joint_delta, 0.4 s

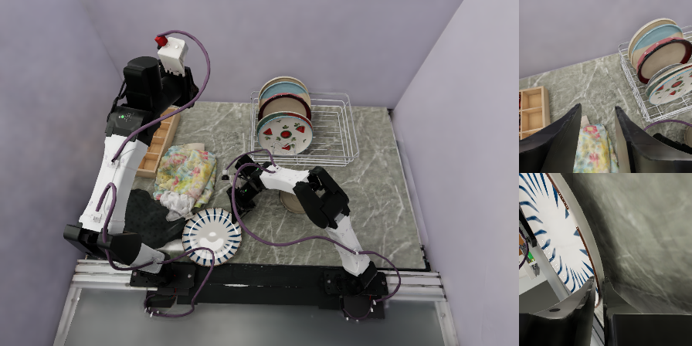R joints 46 133 89 -32 -47 15, 203 97 16, -41 63 -66, 44 -50 -75, 10. L joints -11 88 106 -37 6 2, 429 207 423, 91 -29 -31, -30 -95 1, 36. Camera -126 11 985, 47 0 -88, 3 -100 2

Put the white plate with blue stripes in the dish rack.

R502401604332507472490 L500500500500500500501
